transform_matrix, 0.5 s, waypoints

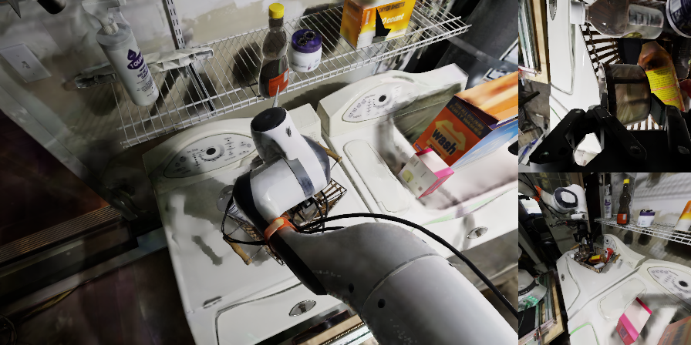R 437 -44 196, -17 -23 -96, 97 14 -21, 49. Camera 196 184 909, 45 -20 -87, -40 -91 0
matrix: -0.179 0.969 -0.171 0.437 0.963 0.137 -0.233 -0.044 -0.202 -0.207 -0.957 0.196; gripper: 0.049

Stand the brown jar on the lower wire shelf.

matrix: -0.602 0.797 -0.039 0.504 0.701 0.505 -0.503 0.028 -0.381 -0.331 -0.863 0.262; gripper: 0.009
